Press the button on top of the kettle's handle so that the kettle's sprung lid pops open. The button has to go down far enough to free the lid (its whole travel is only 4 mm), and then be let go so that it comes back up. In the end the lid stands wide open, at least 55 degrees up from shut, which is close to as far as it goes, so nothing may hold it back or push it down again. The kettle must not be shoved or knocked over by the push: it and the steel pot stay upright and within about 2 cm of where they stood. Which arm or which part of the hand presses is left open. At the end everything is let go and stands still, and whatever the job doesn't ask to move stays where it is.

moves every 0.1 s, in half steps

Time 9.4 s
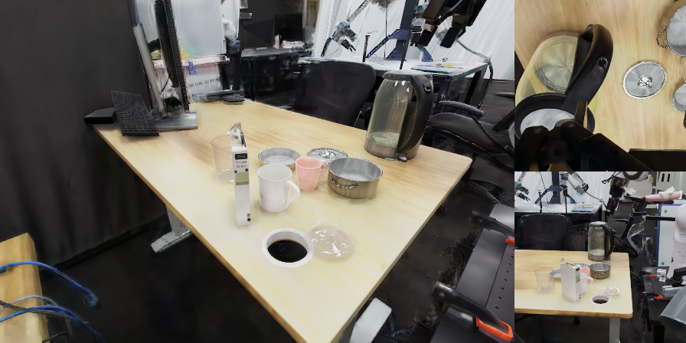C530 R593514401481597518414492450088e652426281

R504502499501514499460
R509506498506528497460
R513512496507542496460
R519516494510548493460
R522522491512548492460
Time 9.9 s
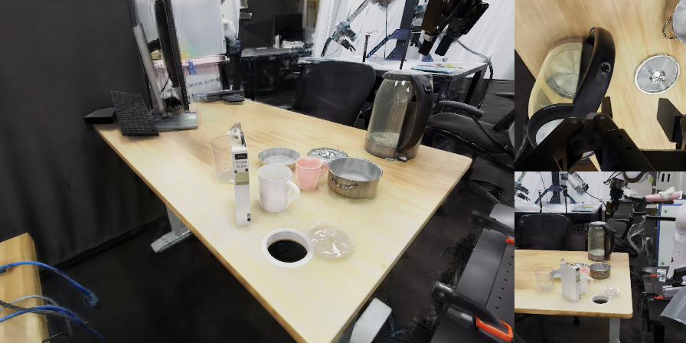C530 R594516401486597522406493467042e650426280

R523522490512548492460
R520514489512534495464
R519512491510532496480
R519510491510528496491
R517510492510530496500
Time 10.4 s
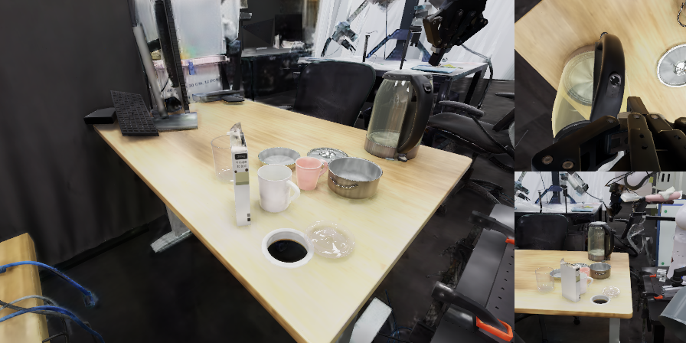C530 R596520400494596526401497489000e645426277

R514506492510524496500
R514508492510524496500
R514508492512528495500
R516510494512530495500
R512506495512522495500
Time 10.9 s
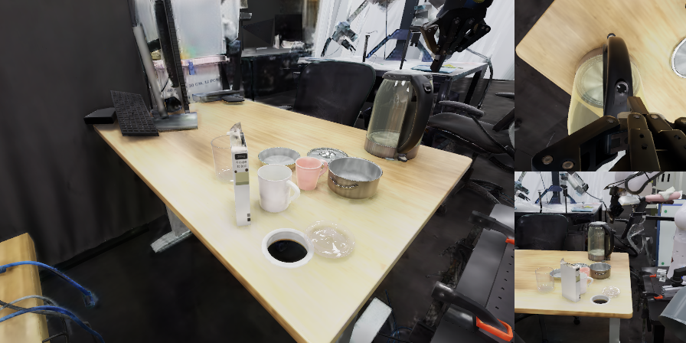C530 R597523399501596530400499505000e642426276

R510500496509514498500
R509496498507508499500
R510492499507504499500
R509492498506502497500
R509492498506502497500
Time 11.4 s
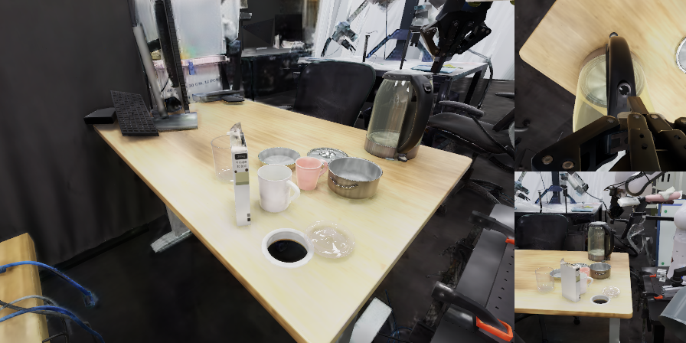C530 R598524400502595531400499509000e640426275

R507492496506502497500
R504494496
R503494494
R502496496
hold
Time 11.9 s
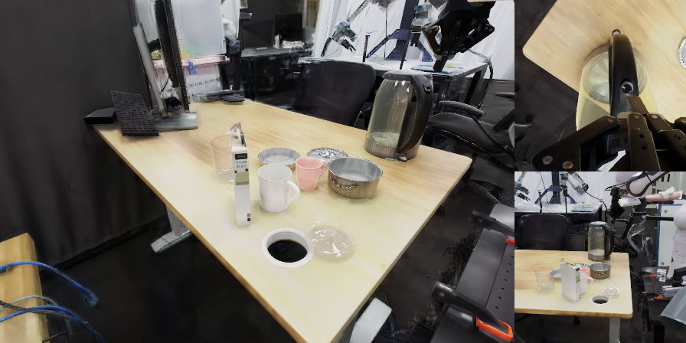C530 R599523399503594533400500510000e640427273

hold
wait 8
R499520501
R499534501499498501500
R499536501
R498540507
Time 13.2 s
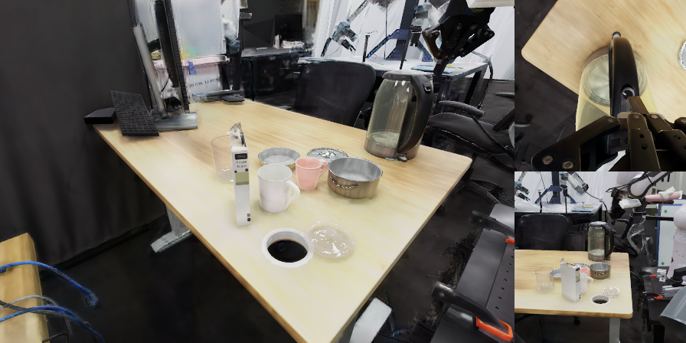C530 R599526398503594533400500509000e640426273

R500540511
R498534513
R499532514
R498530513
R498526513
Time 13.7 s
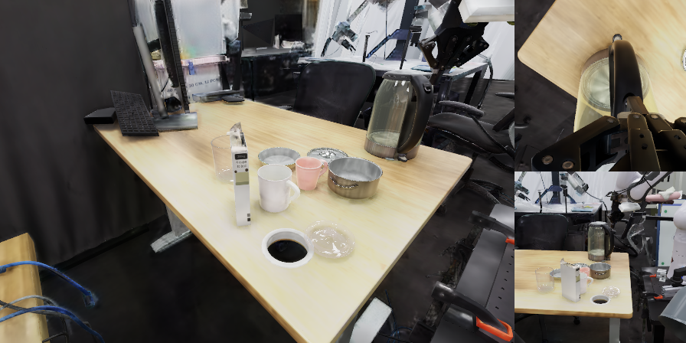C530 R599530399503594533400500509000e639425277

R500524511
R500524511
R498522510
R498520510
R497516508
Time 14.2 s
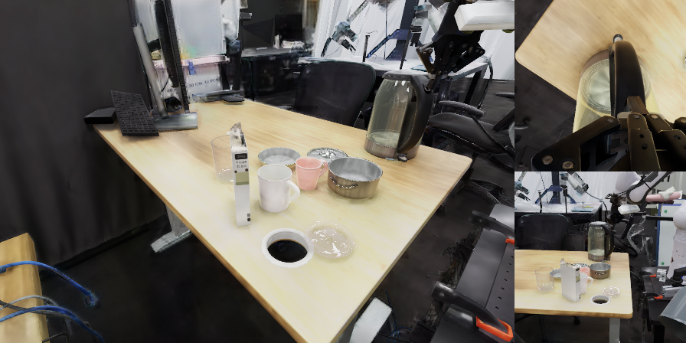C530 R599533400503594533400500509000e638424279

R498512507
R497510506
R498508504
R498508504
R498508504
R498508504
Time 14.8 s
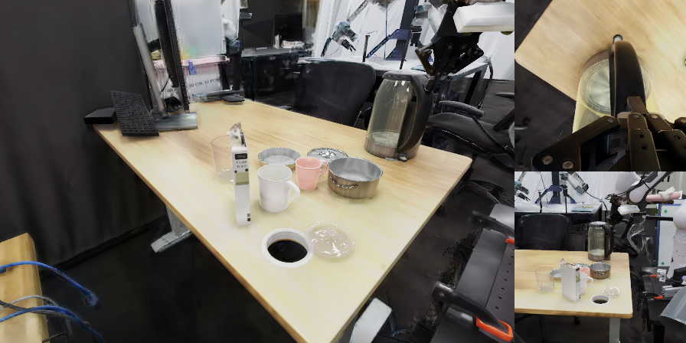C530 R599534401503594533400500509000e638424280

R498508504
R500506503
hold
hold
hold
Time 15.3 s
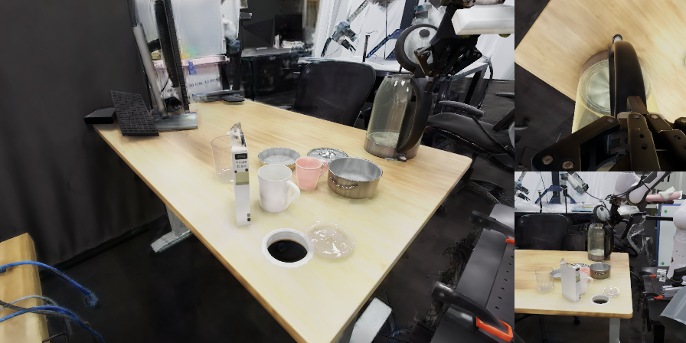C530 R599534401502594533400499509000e637424281

hold
R500486494
R499470490
R499448482499500499540
R497426473499500499540
R497410467500500500540
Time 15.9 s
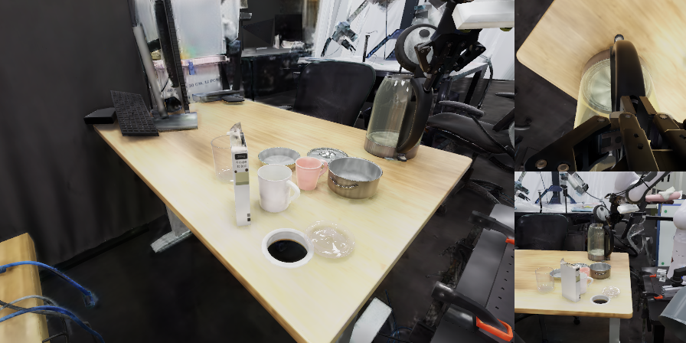C530 R599531401504595532400501509019e638424279

R494404462501498501540
R493412457503498503540
R492424459501498504540
R492442461500498506537
R490456466497498506524
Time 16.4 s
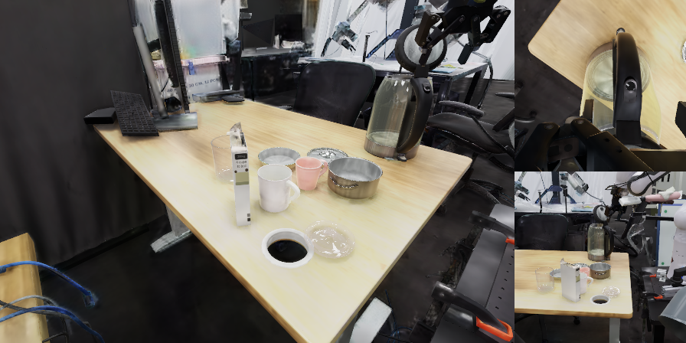C530 R599521399505594534401502510082e641427272

R490468471497498506512
R490474474497498506500
R488476475497498506500
R488476475497498506500
R488476475497498506500
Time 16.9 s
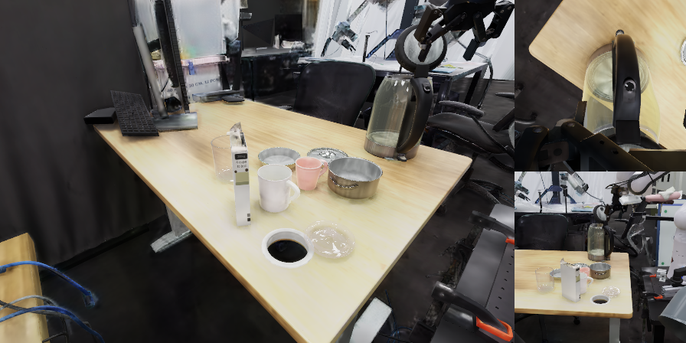C530 R599520397505594533401502510088e642428270

R491476478
R496480484
R500488489
R503498494
R501506499
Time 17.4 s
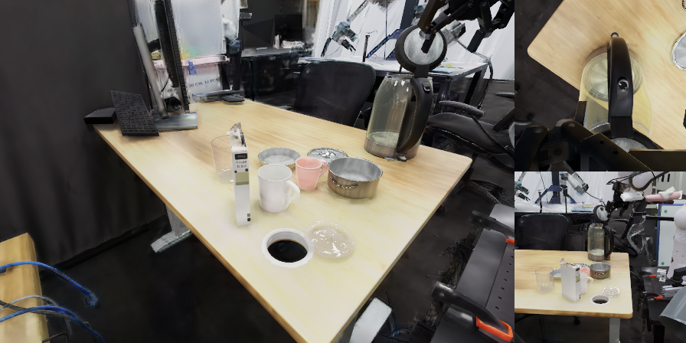C530 R598516395503594533400500509088e644430267

R501510501
R501512501
R501510501
R500506503
R500504506
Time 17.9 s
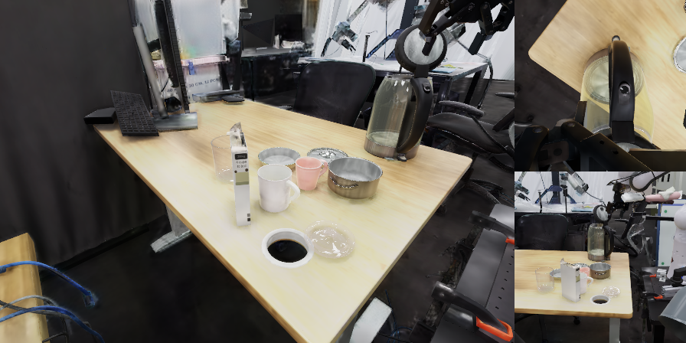C530 R598517394503595532400500509088e644430267

R498502507
R498502507
R498502507
R500502506
R501502504
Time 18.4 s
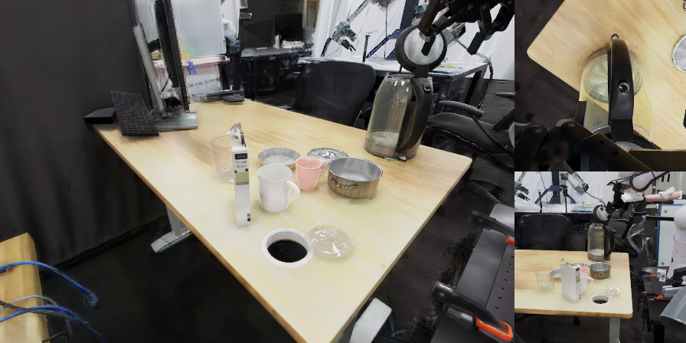C530 R598517395503594533400500509088e644430267

R501502504
R501502504
R501502504
hold
hold
hold
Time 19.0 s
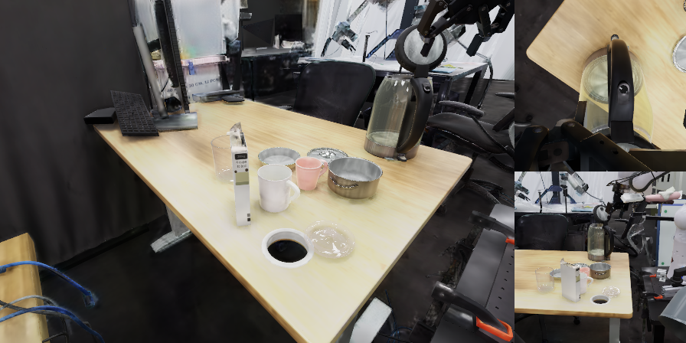C530 R598518395503595533400500509088e643429267

hold
hold
hold
hold
hold
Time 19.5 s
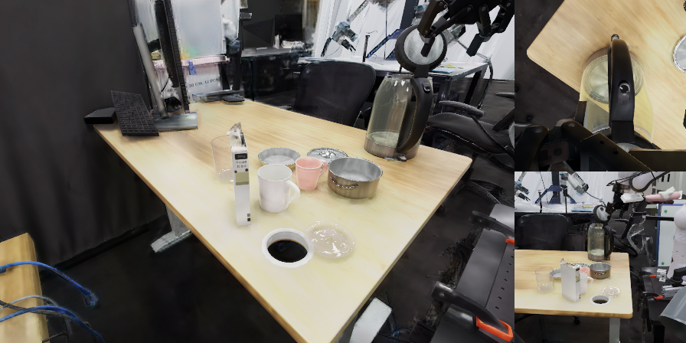C530 R598518395503595533400500509088e643429267

hold
hold
hold
hold
hold
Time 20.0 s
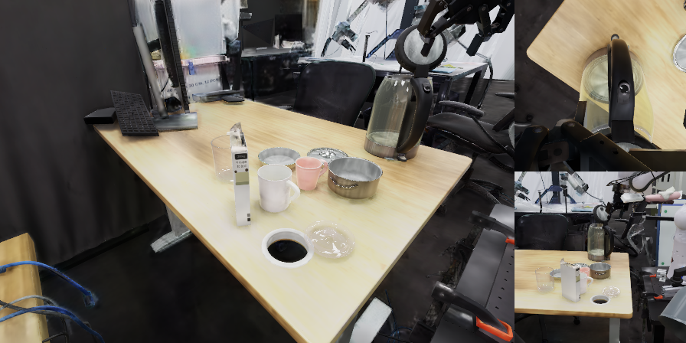C530 R598518395503595533400500509088e643429267

done
